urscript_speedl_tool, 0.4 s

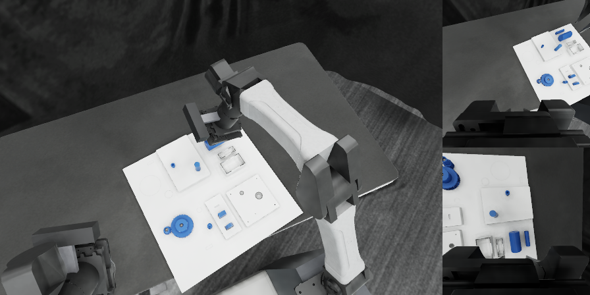R 10 681 367, -37 93 -2, -40 -15 90, 48. L -237 602 1, -8 84 53, 99 1 14, 30. Camera 762, 0 91 42, 100 0 0

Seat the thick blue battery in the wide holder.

speedl(in_tool([0.004, 0.014, 0.012, 0.02, -0.01, -0.09]), a=5) # right
rq_move(90) # right
speedl(in_tool([-0.004, -0.026, -0.014, 0.04, 0.02, -0.06]), a=5) # left
rq_move(146) # left
